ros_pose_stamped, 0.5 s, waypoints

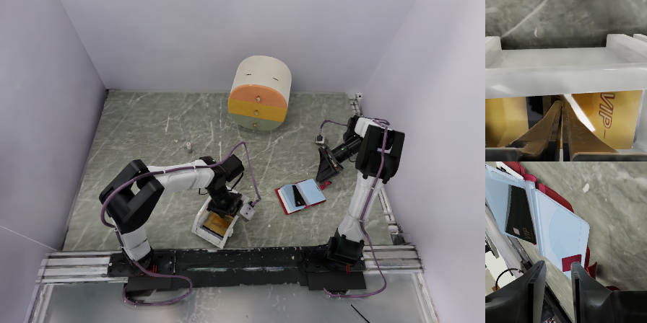R 289 -303 37, -27 74 -61, 20 -58 -79, 23. L 152 48 27, -33 -34 -88, -86 49 13, 0. Camera -175 35 938, 51 -5 -86, -3 -100 4
right_pose: {position: {x: 0.2889, y: -0.3026, z: 0.0368}, orientation: {x: -0.885, y: -0.151, z: 0.078, w: 0.433}}
right_gripper: {position: 0.0233}
left_pose: {position: {x: 0.1519, y: 0.0483, z: 0.0271}, orientation: {x: 0.500, y: -0.832, z: 0.061, w: 0.235}}
left_gripper: {position: 0.0000}

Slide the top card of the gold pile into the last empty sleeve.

right_pose: {position: {x: 0.2888, y: -0.3025, z: 0.0367}, orientation: {x: -0.885, y: -0.151, z: 0.078, w: 0.433}}
right_gripper: {position: 0.0240}
left_pose: {position: {x: 0.1491, y: 0.0554, z: 0.0325}, orientation: {x: 0.493, y: -0.840, z: 0.085, w: 0.211}}
